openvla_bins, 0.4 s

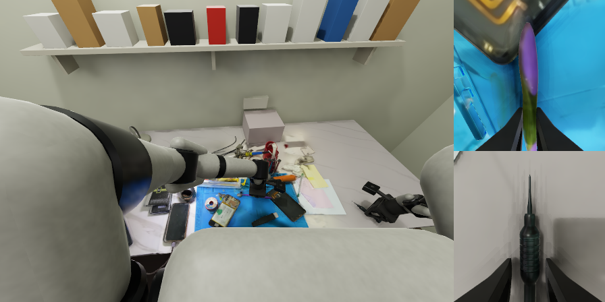R 603 259 676, -16 52 84, 81 -42 41, 26. L 138 201 730, 10 70 70, -20 71 -68, 10. Base. Camera 683, 0 -69 -72

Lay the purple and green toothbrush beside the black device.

128 128 128 128 128 128 77 142 108 105 131 135 128 0 128 128 128
